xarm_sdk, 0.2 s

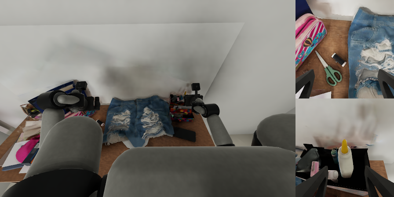R 567 -219 160, 86 4 -50, 5 -100 0, 51. L 433 375 236, 58 8 -81, 13 -99 -1, 89. Base. Camera 62 60 674, 69 0 -72, 0 -100 -1
right.set_servo_cartesian([567.2, -219.5, 160.0, 179.7, -59.9, 3.0])
right.set_gripper_position(482)
left.set_servo_cartesian([433.2, 374.6, 236.3, -179.5, -36.0, 7.0])
left.set_gripper_position(839)
base.move(0.0, 0.0, 0.0)

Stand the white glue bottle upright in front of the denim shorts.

right.set_servo_cartesian([567.5, -219.5, 147.8, 181.4, -58.8, 1.0])
right.set_gripper_position(490)
left.set_servo_cartesian([433.0, 374.8, 236.3, -179.4, -36.1, 6.9])
